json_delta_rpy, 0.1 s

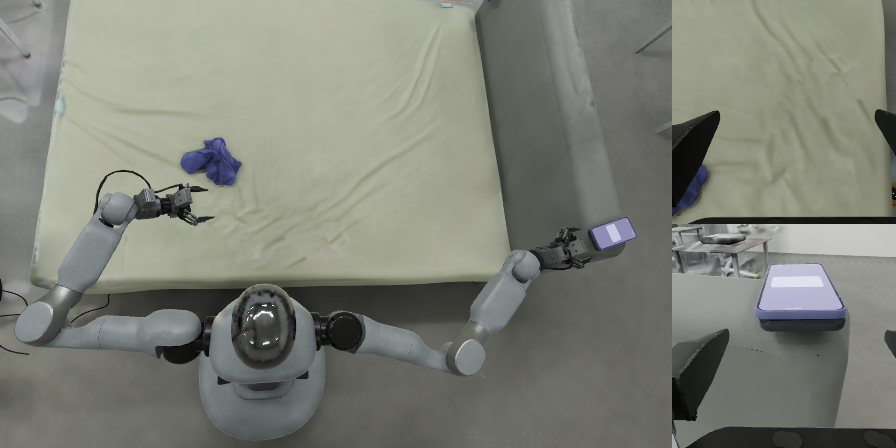R 251 -1072 532, 27 -95 -15, -96 -27 -1, 98. L 432 175 358, 22 -84 -50, -97 -25 1, 98. Camera -7 1 1723, 26 -17 -95, -4 -98 17

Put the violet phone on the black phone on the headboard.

{"done": true}
